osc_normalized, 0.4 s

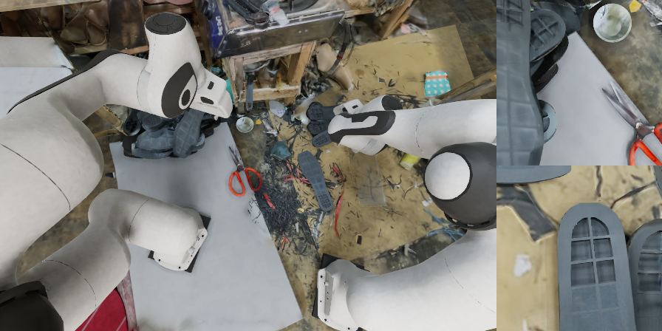R 559 -185 111, 15 14 -98, 73 65 21, 78. L 335 309 368, 1 0 -100, -1 -100 0, 78. Camera 41 66 922, 30 10 -95, 30 -95 0

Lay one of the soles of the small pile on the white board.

[0.064, 0.024, -0.097, -0.013, -0.013, 0.041, -1.00, 0.000, 0.000, 0.000, 0.000, 0.000, 0.000, -1.00]
